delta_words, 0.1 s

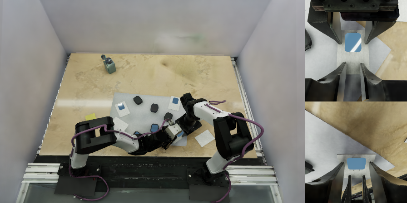R 169 950 371, -1 100 1, 57 1 -82, 47. L 119 944 337, 73 47 50, 56 0 -83, 24. Camera 966, 2 86 50, 100 -2 0

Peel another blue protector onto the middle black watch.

R right 0 close 1 L left 14 down 26 near 4 tipnear 1 tipleft 5 close 1
